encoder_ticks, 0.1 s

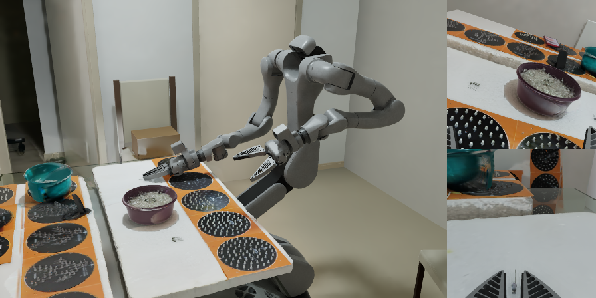R joints -84 -11 -31 -98 23 -16 -44, 653 -135 53, 93 -16 -32, -17 -99 0, 15. L joints 155 0 -14 -167 -33 28 7, 364 264 204, 93 0 -37, 12 -95 29, 119. Camera 977 1675 840, -33 -88 -34, -94 35 0
1093,1918,1690,933,2305,1869,1552,15,3816,2043,1883,146,1674,2365,2123,119

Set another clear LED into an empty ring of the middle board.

1091,1917,1690,934,2304,1871,1555,16,3816,2043,1883,146,1674,2365,2123,119
